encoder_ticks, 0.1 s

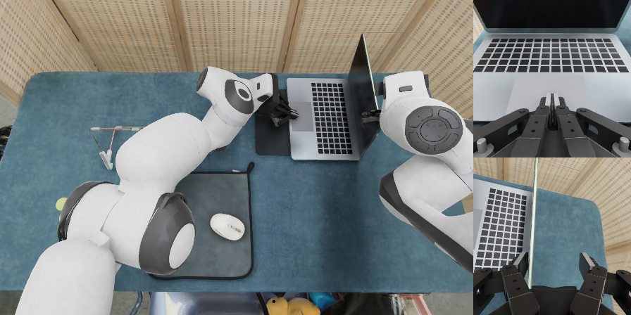R joints -6 8 -10 -130 -60 173 -10, 625 -379 224, 55 -29 -78, 2 -93 36, 61. L joints -13 70 -15 -60 -58 134 67, 721 -183 32, 4 -83 -56, -100 -5 0, 1. Camera 249 -10 845, 36 0 -93, 4 -100 2
1978,2144,1937,566,1361,4013,1938,61,1905,2841,1873,1364,1384,3569,2811,1

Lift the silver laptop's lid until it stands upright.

1870,2148,2021,550,1651,4034,1646,61,1902,2859,1874,1380,1385,3570,2814,0
